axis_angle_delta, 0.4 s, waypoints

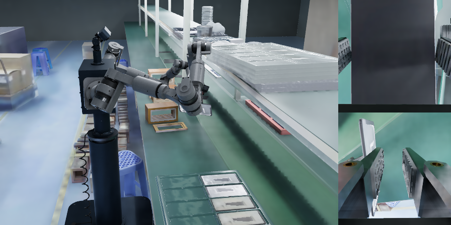R 431 -221 323, 24 43 -87, -43 -76 -49, 20. L 444 -133 270, -1 -89 -47, -25 -45 86, 81. Camera 87 -1704 829, 13 93 -34, 99 -13 0

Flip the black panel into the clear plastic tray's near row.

right position: 2.2 4.2 -0.4; rotation: -0.36 0.69 0.63 0.8; gripper: 2.0
left position: 0.0 0.0 0.0; rotation: 0.87 -0.12 0.49 0.1; gripper: 7.0
